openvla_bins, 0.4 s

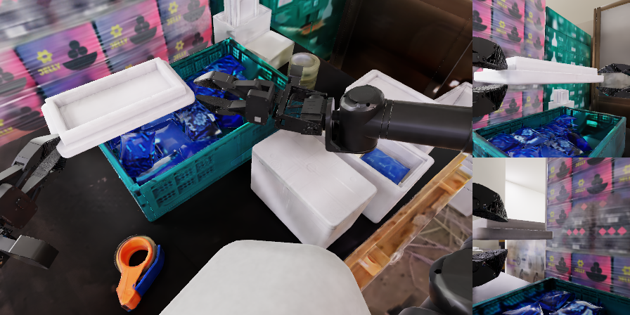R -81 -149 669, -96 -23 18, 0 61 79, 39. L -338 -28 578, 33 -75 57, 1 61 79, 19. Camera 804, 0 -61 -79

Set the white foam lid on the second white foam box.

119 141 119 127 124 123 110 115 131 126 129 144 150 30
